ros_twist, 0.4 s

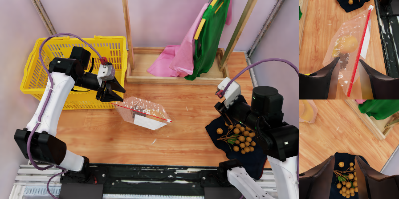R 188 -234 333, 73 43 -52, 65 -68 34, 35. L 242 125 307, -5 -93 -37, -100 5 0, 35. Camera -167 0 971, 51 3 -86, 3 -100 -1

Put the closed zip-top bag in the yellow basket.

right_twist: {linear: {x: 0.000, y: 0.000, z: 0.000}, angular: {x: 0.00, y: 0.00, z: 0.00}}
right_gripper: {position: 0.036}
left_twist: {linear: {x: -0.015, y: -0.037, z: -0.014}, angular: {x: 0.01, y: -0.16, z: -0.25}}
left_gripper: {position: 0.035}
